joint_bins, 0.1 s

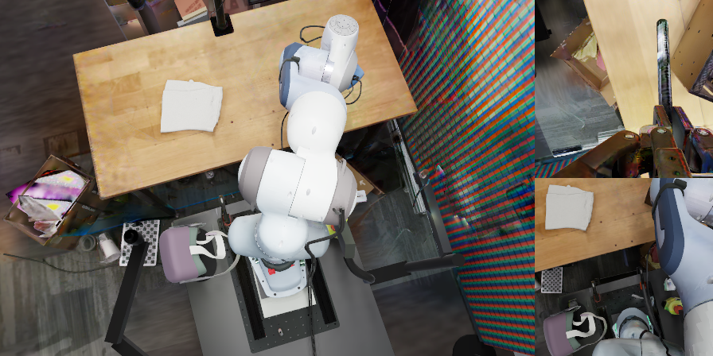R joints -17 -5 -16 -134 -3 129 75, 416 -267 234, 0 -1 -100, 96 -28 0, 10. Camera -120 58 1422, 25 -6 -97, -26 -97 0

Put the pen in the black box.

130 133 129 136 123 124 143 0
